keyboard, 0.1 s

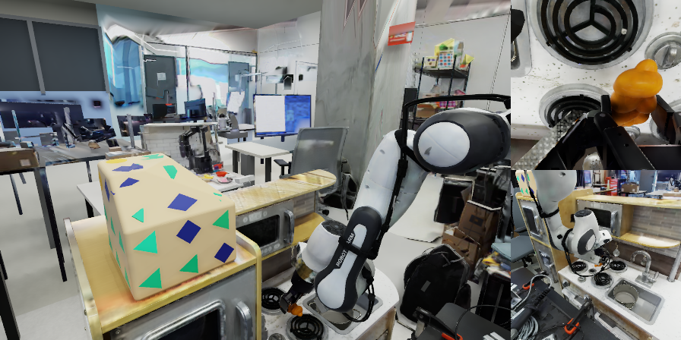R 104 646 732, -29 92 25, -68 -1 -73, 40. Camera 737, 0 27 96, 100 0 0

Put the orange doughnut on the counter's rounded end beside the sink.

> d25 r1 w12 k1 e3 l1 x40
